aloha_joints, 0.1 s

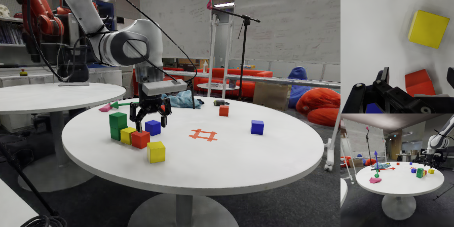R joints -12 18 -3 -129 0 149 -84, 531 -142 78, 2 -3 -100, -93 36 -3, 89. Camera 26 -580 333, 78 56 -28, 59 -81 1
[-0.206, 0.315, -0.047, -2.252, 0.008, 2.601, -1.460, 1.00]

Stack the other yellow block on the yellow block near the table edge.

[-0.247, 0.276, -0.093, -2.297, 0.071, 2.576, -1.357, 1.00]
